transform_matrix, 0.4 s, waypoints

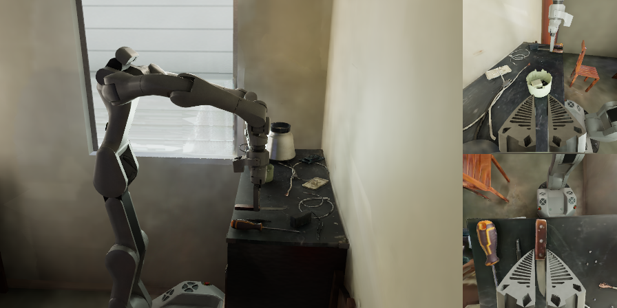R 568 -250 38, 1 0 -100, 5 100 0, 27. L 556 214 91, 17 -75 -64, -97 -22 0, 32. Camera 614 -1771 814, -9 94 -34, 100 10 0
right matrix: -0.999 0.048 0.007 0.568 0.048 0.999 -0.004 -0.250 -0.008 -0.004 -1.000 0.038; gripper: 0.027
left matrix: 0.144 -0.975 0.170 0.556 -0.624 -0.223 -0.749 0.214 0.768 0.002 -0.640 0.091; gripper: 0.032

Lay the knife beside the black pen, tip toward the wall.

right matrix: -1.000 0.009 -0.001 0.565 0.009 1.000 0.004 -0.246 0.001 0.004 -1.000 0.029; gripper: 0.012
left matrix: 0.145 -0.975 0.170 0.556 -0.624 -0.223 -0.749 0.214 0.768 0.002 -0.641 0.091; gripper: 0.033
